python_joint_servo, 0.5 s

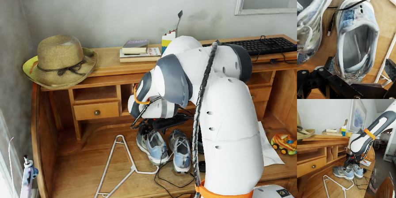R joints 9 27 -8 -118 13 154 -21, 628 18 113, 15 4 -99, -20 98 1, 89. Camera -271 269 908, 82 -20 -54, -24 -97 0
arm.servo_j([0.164, 0.464, -0.137, -2.068, 0.219, 2.687, -0.358])
arm.gripper.move(0.089)

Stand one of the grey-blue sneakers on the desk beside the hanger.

arm.servo_j([0.165, 0.536, -0.133, -2.035, 0.231, 2.749, -0.341])
